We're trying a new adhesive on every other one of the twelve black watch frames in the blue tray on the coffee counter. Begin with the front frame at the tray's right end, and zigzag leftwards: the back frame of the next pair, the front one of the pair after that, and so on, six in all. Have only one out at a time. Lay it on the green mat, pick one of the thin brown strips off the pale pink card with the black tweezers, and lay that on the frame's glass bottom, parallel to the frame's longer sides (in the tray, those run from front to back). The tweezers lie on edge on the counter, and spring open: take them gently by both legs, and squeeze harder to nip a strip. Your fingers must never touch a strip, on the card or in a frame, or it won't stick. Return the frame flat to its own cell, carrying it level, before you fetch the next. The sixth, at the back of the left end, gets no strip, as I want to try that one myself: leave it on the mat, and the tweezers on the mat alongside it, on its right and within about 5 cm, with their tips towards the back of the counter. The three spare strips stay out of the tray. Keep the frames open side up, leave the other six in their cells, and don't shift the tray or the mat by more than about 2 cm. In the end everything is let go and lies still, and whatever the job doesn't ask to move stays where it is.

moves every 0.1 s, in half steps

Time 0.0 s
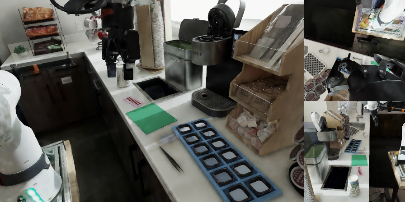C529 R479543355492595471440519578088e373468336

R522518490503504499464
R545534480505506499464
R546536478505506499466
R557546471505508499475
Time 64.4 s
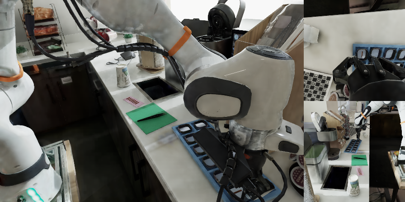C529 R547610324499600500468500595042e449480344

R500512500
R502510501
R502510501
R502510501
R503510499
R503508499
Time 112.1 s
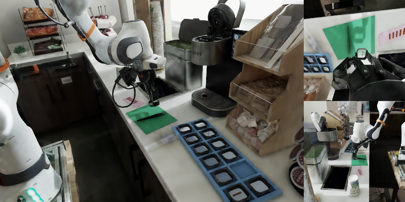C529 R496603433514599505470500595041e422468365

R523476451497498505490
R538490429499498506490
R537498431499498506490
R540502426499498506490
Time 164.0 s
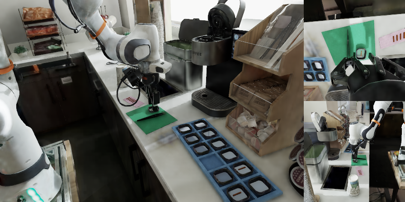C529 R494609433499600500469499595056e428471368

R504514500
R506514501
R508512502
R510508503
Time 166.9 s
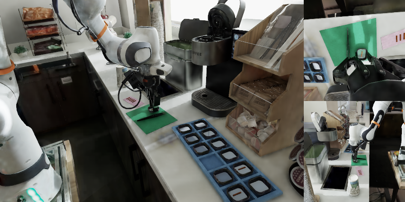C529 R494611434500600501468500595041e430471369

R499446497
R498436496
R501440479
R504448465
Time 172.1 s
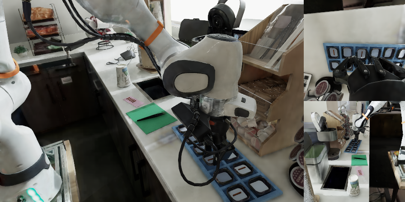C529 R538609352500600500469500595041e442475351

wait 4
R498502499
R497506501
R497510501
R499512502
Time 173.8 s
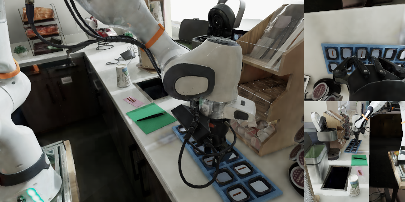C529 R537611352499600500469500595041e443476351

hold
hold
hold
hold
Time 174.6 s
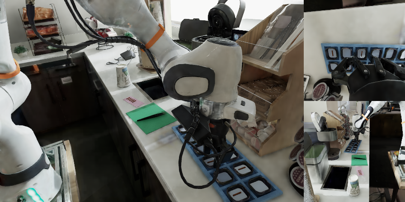C529 R538611352500600500469500595050e443476351

R498482499
R498466499
R498458503
R496452507500500500500
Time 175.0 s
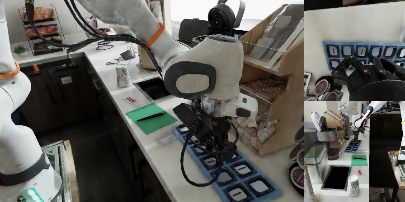C529 R539609352501600500469500595050e442475351

R498458522503500499500
R504466537504500498500
R515476558503500495500
R522484569504500493500
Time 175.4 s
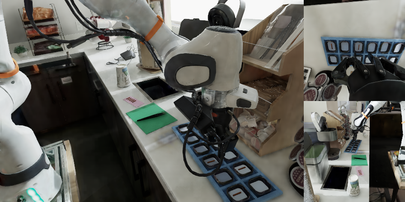C529 R542605357504600502468500595050e441474351

R519488558501502494500
R520498552501502494500
R522506541501502494500
R522512537501504494500
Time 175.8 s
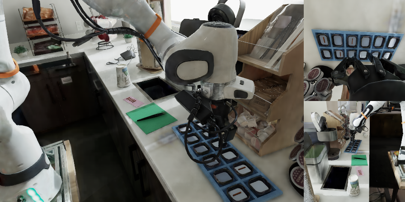C529 R544604365508600503467499594050e441475353

R519512527
R514514523
R512514519499502497500
R512514519
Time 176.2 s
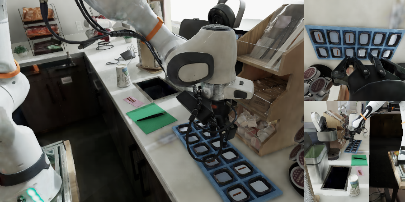C529 R547606368510599504467499594050e443476354

R510516518
R509514517501504498500
R508516514
R506516510
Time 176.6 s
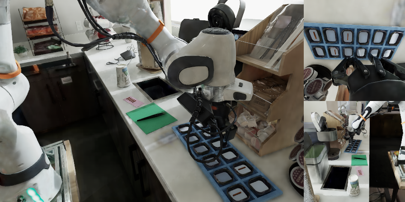C529 R548608370511599505467499595050e445477354

R505512508
R503508507
R503504507
R503502507
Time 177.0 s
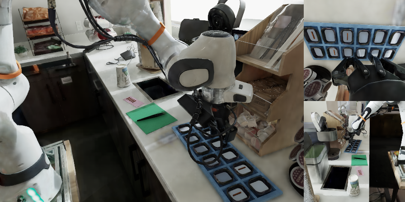C529 R548609370511599505468499595050e445478355

R503500507
R501500505
R501500505
hold
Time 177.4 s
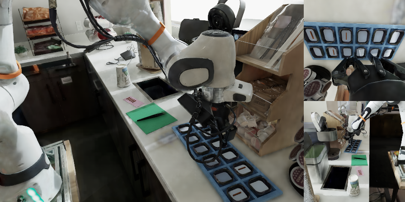C529 R548609371511599505468499595050e446478355

hold
R500502496
R499500495
R499500495
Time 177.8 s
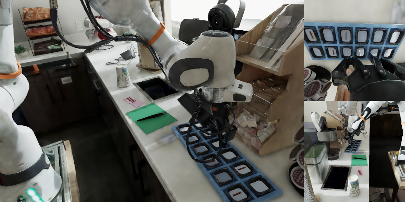C529 R548609371511599505469499595050e446478355

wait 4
R499504497
R499508495
R499512495
R499514497
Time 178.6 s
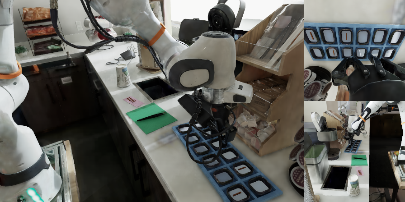C529 R548610371511599504469499595050e446478355

R501514498
R501512498
R501508498
R503504499
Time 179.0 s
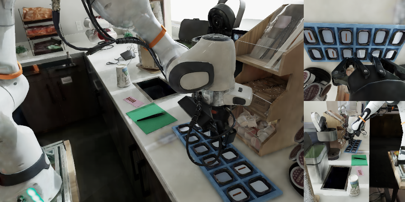C529 R548611371510599504469499595050e447479355

hold
hold
hold
hold
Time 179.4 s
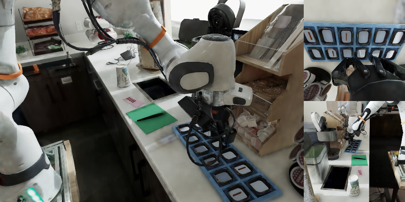C529 R548611371511599504469499595050e447479355

hold
hold
R498502499498498499460
R498502499498498499460
R498502499500498500460
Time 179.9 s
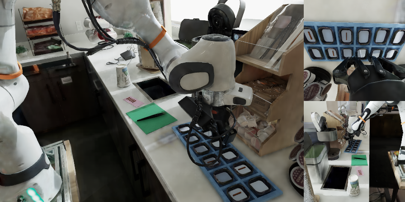C529 R549611371511599504469499595041e447479355

R497502498500498500460
R497502498500498500460
R496502500500498500460
R496502500
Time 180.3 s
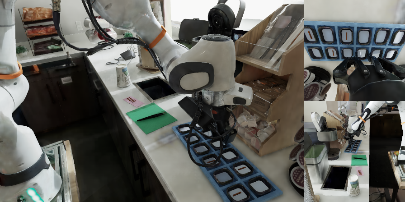C529 R549611371511599504468500595041e447479355

R497502498
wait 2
R496482500
R496464500
R496450500
R495436501
R481436512
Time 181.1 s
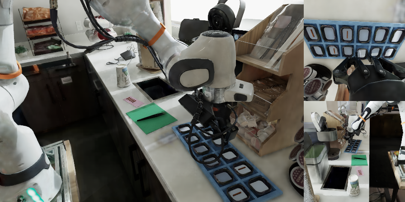C529 R550608371513599505468500595041e445478355

R468440523
R447454545
R431466561
R433474558497504505490
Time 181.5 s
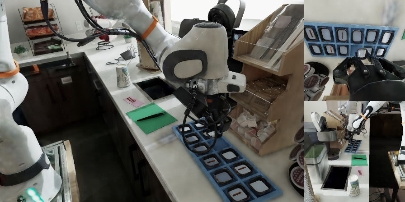C529 R546604375513599505466499594041e441475356

R431478561498506503490
R433478562498506503490
R430478567499506502490
R446476552
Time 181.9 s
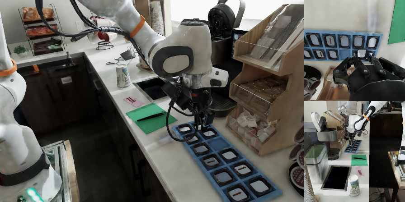C529 R536604387510599505466499594041e436472358

R446476552498506499490
R445476553499506497490
R437478563499506497490
R449478551499506497490
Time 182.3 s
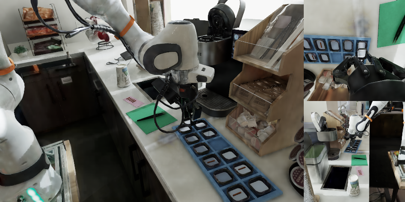C529 R528604395510599505466499594041e432471359

R448478553499506497490
R446478556499506497490
R440478565499506497490
R451478550499506497490
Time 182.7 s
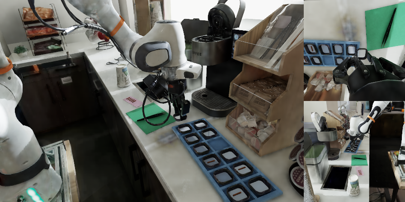C529 R520604404510599505466499594041e429469361

R450478552499506497490
R448478555499506497490
R441480563499506497490
R453480551499506497490
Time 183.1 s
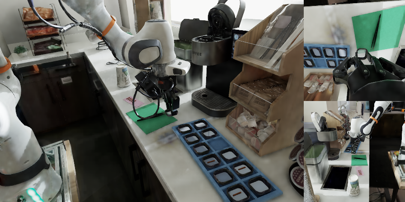C529 R513604412510599505467499594041e426469362

R450480552499506497490
R449480554499506497490
R444480562499506497490
R441486567499506497490
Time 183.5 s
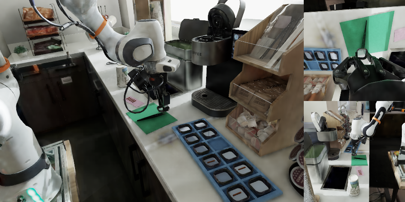C529 R505604421510599505467499594041e424468363

R443490564499506497490
R457490549499506497490
R467498536499506497490
R476504528499506497490
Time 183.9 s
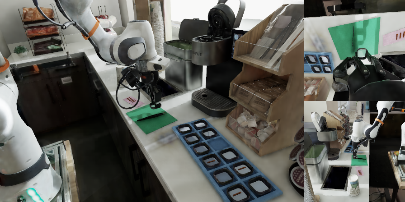C529 R497605430510599504467499594041e422468365

R481510524499506497490
R489508519501506498490
R495512516501506498490
R500512512500506500490
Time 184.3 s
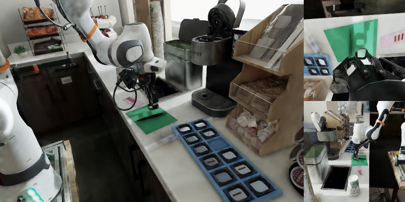C529 R494607432511599505467499594041e423468366

R501512510498506499490
R502514513498506499490
R503508511501506498490
R504508512501506498490
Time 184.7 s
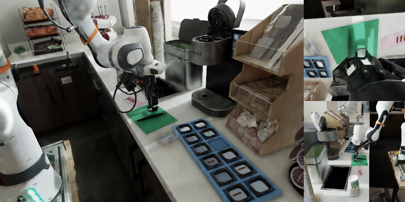C529 R494610432511599504467499594041e425469367

R506508510
R505504508
R506500506
R506496506
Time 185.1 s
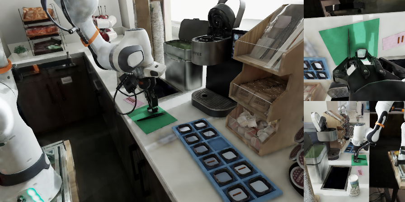C529 R494611433511599505467499594041e426470368

R506494506
R506494506
R506494506
R506494506
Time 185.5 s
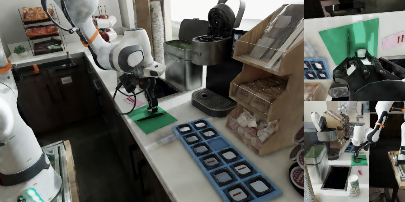C529 R494611433511599505468499595041e426470368

R507494504
R507494504
R506496501
hold
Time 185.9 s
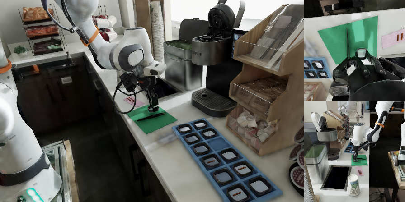C529 R495610433512599505469499595041e426470368

hold
hold
hold
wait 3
R498500499499500502514
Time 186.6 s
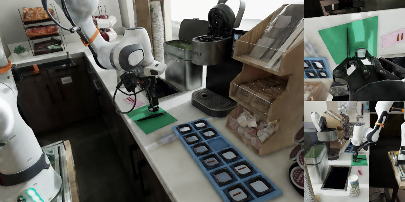C529 R495611433512599504470499595041e426470368

R498498499499500502511
R500496500499500502511
R499496502500500500506
R499482502
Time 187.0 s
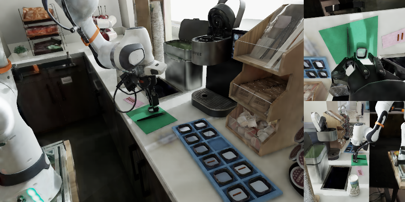C529 R495610433511599504470500595052e426470368

R497468501
R497458498500500500476
R494450494501500498476
R487454476504498493478
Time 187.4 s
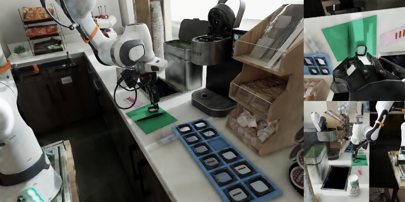C529 R496607433512599503470501595041e424469367

R478462459506498490487
R470480440506498485500
R473492432509496482500
R477498433510496480500
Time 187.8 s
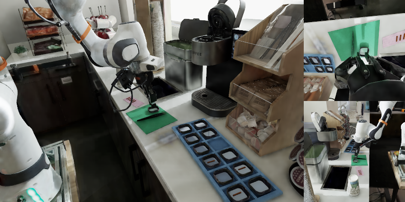C529 R494604428518598505468501595028e419467363

R482498445509498485500
R483500458508500486500
R487500467507500488500
R489502472507500488500
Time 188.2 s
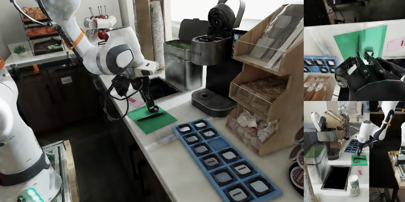C529 R492606422522597506467501595028e416466361

R490504473509500489500
R491504476508502491500
R492504479507502492500
R493506484507502492500
